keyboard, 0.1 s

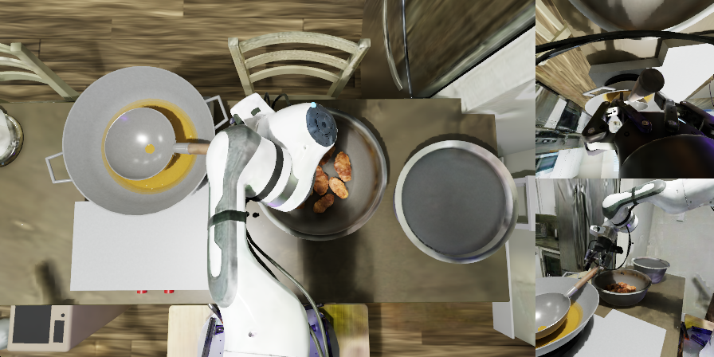R -110 770 149, -56 83 5, -11 -1 -99, 70. Camera 1011, -1 99 10, 100 1 0

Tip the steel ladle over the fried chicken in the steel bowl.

> a1 f3 l1 x1
